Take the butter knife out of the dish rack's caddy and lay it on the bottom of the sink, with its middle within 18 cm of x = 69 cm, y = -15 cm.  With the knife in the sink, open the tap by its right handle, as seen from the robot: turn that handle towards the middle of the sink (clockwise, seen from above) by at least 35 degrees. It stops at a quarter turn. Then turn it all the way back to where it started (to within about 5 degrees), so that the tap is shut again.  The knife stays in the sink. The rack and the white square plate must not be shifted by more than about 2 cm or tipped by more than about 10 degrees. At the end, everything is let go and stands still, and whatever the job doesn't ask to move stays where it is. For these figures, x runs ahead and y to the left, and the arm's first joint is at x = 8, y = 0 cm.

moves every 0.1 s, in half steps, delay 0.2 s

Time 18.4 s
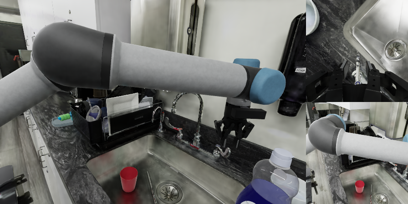C517 R572578369500600500400500504036

R496538499500500500464
R496524499500500500464
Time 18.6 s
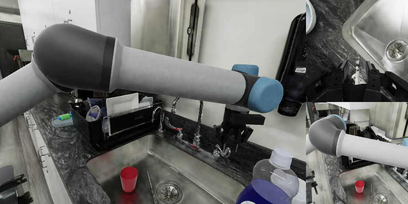C517 R572582369500600500400500504036

R498516499500500500464
R498510499
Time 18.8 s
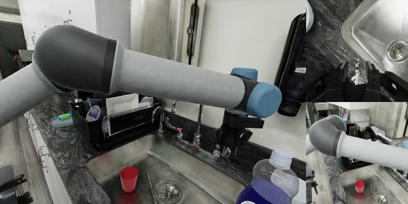C517 R572584369500600500400500504036

R498506499499500502472
R498506499499500502486
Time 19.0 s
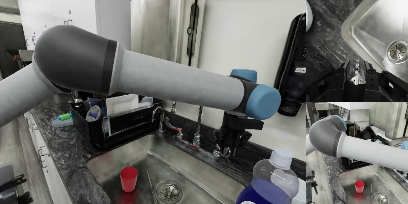C517 R572585369501600500400501504014

R500500500500500500493
R500500500500500500493
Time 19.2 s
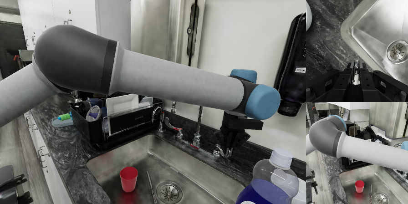C517 R571585369500600500400500504007

R500500500500500500493
hold
R494504500500508500493
R489508500500514500493
R478508501499530502493
R467506503499542502493
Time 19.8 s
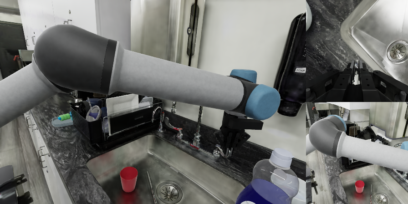C517 R571585369500600500400500506007

R457506508499556502493
R449506511499566502493
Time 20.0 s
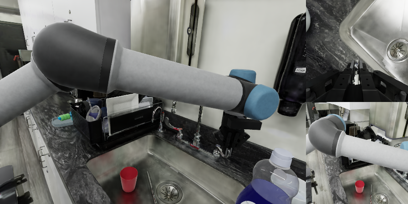C517 R570585369501600500400501510007

R447506517499572502493
R446506520499576502493
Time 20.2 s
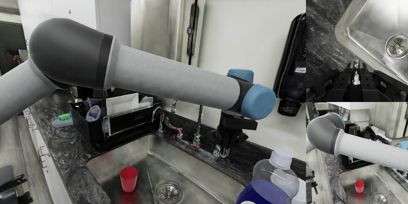C517 R568585369500600500403500524007

R446508525500576500493
R448508530500576500493
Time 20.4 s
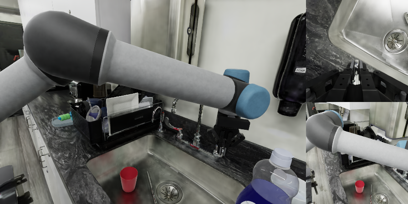C517 R565585370500600500408500538007

R452508531500572500493
R456506533500570500493
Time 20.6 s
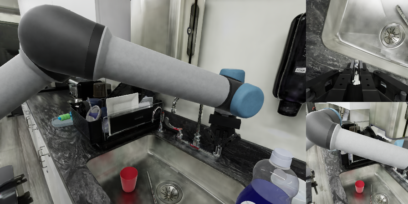C517 R562585371500600500413500549008

R465506532500558500493
R471506528500548500493
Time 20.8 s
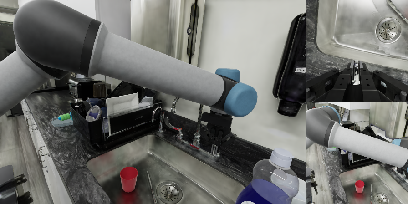C517 R559585373500600500424500565008

R480508520499532502493
R487506512501520503493
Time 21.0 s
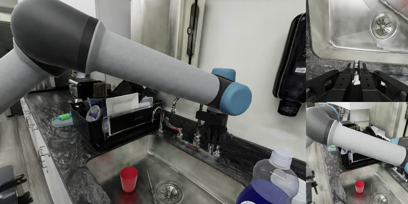C517 R557585375501600500432501574008

R493506508501512503493
R494506504
